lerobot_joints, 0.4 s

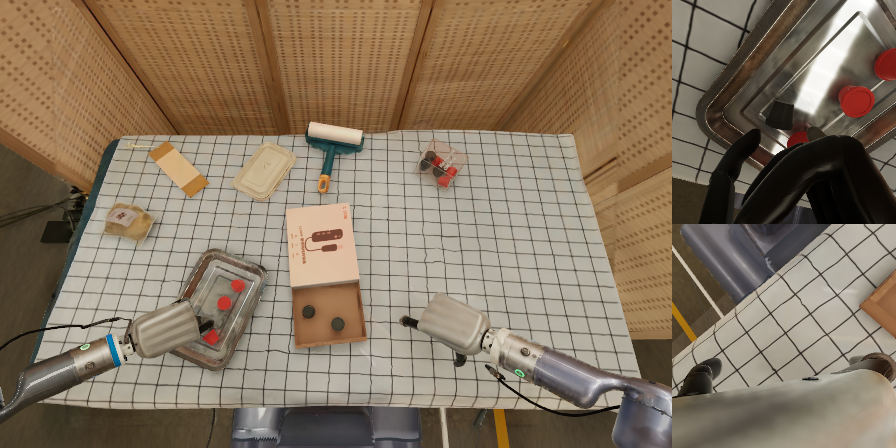R joints 41 -57 -1 -99 -116 37 10, 279 -212 101, -34 12 -93, 61 78 -12, 106, tips -3 66 143, -4 160 140, -23 81 103, -33 82 79, -50 83 72. L joints -39 -76 22 -63 115 74 18, 300 296 50, -9 -6 -99, 40 -92 2, 41, tips 17 90 122, 37 124 142, 35 78 87, 45 82 70, 57 85 57. Camera 265 -19 748, 37 1 -93, 2 -100 0
{"right_j1.pos": 40.9, "right_j2.pos": -56.7, "right_j3.pos": -0.9, "right_j4.pos": -98.9, "right_j5.pos": -115.9, "right_j6.pos": 36.5, "right_j7.pos": 10.5, "right_grip.pos": 100, "right_thumb_x.pos": -3.5, "right_thumb_y.pos": 66.4, "right_thumb_z.pos": 142.9, "right_index_x.pos": -3.6, "right_index_y.pos": 160.5, "right_index_z.pos": 140.2, "right_middle_x.pos": -23.1, "right_middle_y.pos": 80.7, "right_middle_z.pos": 103.2, "right_ring_x.pos": -33.2, "right_ring_y.pos": 82.4, "right_ring_z.pos": 79.1, "right_little_x.pos": -50.0, "right_little_y.pos": 83.1, "right_little_z.pos": 71.8, "left_j1.pos": -38.6, "left_j2.pos": -76.0, "left_j3.pos": 22.4, "left_j4.pos": -62.7, "left_j5.pos": 114.8, "left_j6.pos": 73.5, "left_j7.pos": 18.0, "left_grip.pos": 40, "left_thumb_x.pos": 17.2, "left_thumb_y.pos": 89.9, "left_thumb_z.pos": 122.1, "left_index_x.pos": 37.2, "left_index_y.pos": 123.8, "left_index_z.pos": 142.0, "left_middle_x.pos": 35.1, "left_middle_y.pos": 78.2, "left_middle_z.pos": 87.2, "left_ring_x.pos": 44.5, "left_ring_y.pos": 82.2, "left_ring_z.pos": 70.4, "left_little_x.pos": 56.8, "left_little_y.pos": 84.6, "left_little_z.pos": 57.0}

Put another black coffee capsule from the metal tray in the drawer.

{"right_j1.pos": 40.9, "right_j2.pos": -56.7, "right_j3.pos": -0.9, "right_j4.pos": -98.9, "right_j5.pos": -115.9, "right_j6.pos": 36.5, "right_j7.pos": 10.5, "right_grip.pos": 100, "right_thumb_x.pos": -3.4, "right_thumb_y.pos": 66.4, "right_thumb_z.pos": 142.9, "right_index_x.pos": -3.6, "right_index_y.pos": 160.6, "right_index_z.pos": 140.2, "right_middle_x.pos": -23.1, "right_middle_y.pos": 80.7, "right_middle_z.pos": 103.2, "right_ring_x.pos": -33.2, "right_ring_y.pos": 82.4, "right_ring_z.pos": 79.1, "right_little_x.pos": -50.0, "right_little_y.pos": 83.1, "right_little_z.pos": 71.7, "left_j1.pos": -39.2, "left_j2.pos": -76.2, "left_j3.pos": 23.0, "left_j4.pos": -60.1, "left_j5.pos": 116.5, "left_j6.pos": 74.4, "left_j7.pos": 19.2, "left_grip.pos": 47, "left_thumb_x.pos": 17.0, "left_thumb_y.pos": 90.1, "left_thumb_z.pos": 121.7, "left_index_x.pos": 37.3, "left_index_y.pos": 123.0, "left_index_z.pos": 141.8, "left_middle_x.pos": 35.1, "left_middle_y.pos": 78.2, "left_middle_z.pos": 87.2, "left_ring_x.pos": 44.5, "left_ring_y.pos": 82.2, "left_ring_z.pos": 70.4, "left_little_x.pos": 56.8, "left_little_y.pos": 84.6, "left_little_z.pos": 57.0}
